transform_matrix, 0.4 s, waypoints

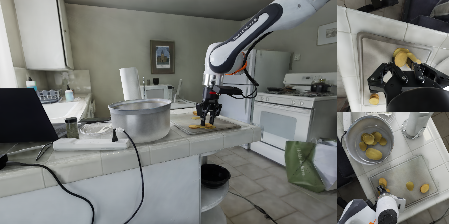R 613 18 22, 6 12 -99, 29 95 13, 48. Camera 219 692 243, 67 -71 -21, -73 -68 -3
matrix: -0.957 0.285 0.060 0.613 0.291 0.950 0.116 0.018 -0.024 0.128 -0.991 0.022; gripper: 0.048

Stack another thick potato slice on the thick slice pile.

matrix: -0.957 0.286 0.054 0.610 0.290 0.950 0.112 0.017 -0.019 0.122 -0.992 0.035; gripper: 0.034
